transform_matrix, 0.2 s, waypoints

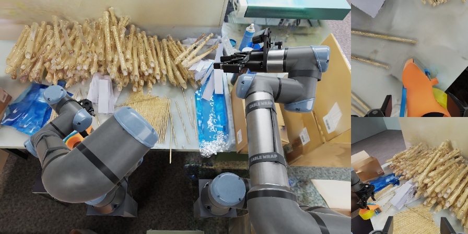R 396 -205 466, 36 82 -43, 80 -51 -30, 63. L 297 407 88, 3 4 -100, -78 -62 -5, 74. Camera -154 -41 1016, 50 -1 -87, 1 -100 2
right matrix: 0.474 0.802 0.364 0.396 0.238 -0.514 0.824 -0.205 0.848 -0.303 -0.435 0.466; gripper: 0.063
left matrix: 0.619 -0.785 0.025 0.297 -0.785 -0.618 0.044 0.407 -0.019 -0.047 -0.999 0.088; gripper: 0.074

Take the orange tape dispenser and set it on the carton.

right matrix: 0.474 0.802 0.363 0.395 0.240 -0.514 0.823 -0.205 0.848 -0.303 -0.436 0.466; gripper: 0.064
left matrix: 0.620 -0.784 0.025 0.296 -0.785 -0.618 0.045 0.407 -0.020 -0.047 -0.999 0.083; gripper: 0.075
